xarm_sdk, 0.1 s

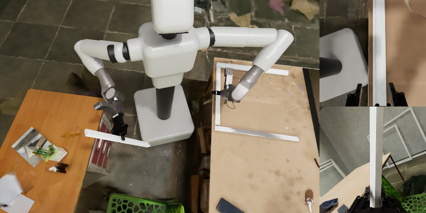R 357 -308 254, 98 3 18, 12 -86 -50, 18. L 135 312 52, -46 12 -88, 32 95 -4, 53. Camera 616 -180 1151, -39 9 -92, 22 98 0
right.set_servo_cartesian([356.9, -307.8, 254.5, -70.6, -57.7, -104.9])
right.set_gripper_position(224)
left.set_servo_cartesian([134.8, 312.0, 52.4, -177.6, -28.4, 160.1])
left.set_gripper_position(638)

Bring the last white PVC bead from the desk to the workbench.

right.set_servo_cartesian([357.0, -307.6, 254.3, -70.6, -57.7, -104.9])
right.set_gripper_position(0)
left.set_servo_cartesian([140.8, 270.2, 58.3, -173.3, -28.9, 164.6])
left.set_gripper_position(651)
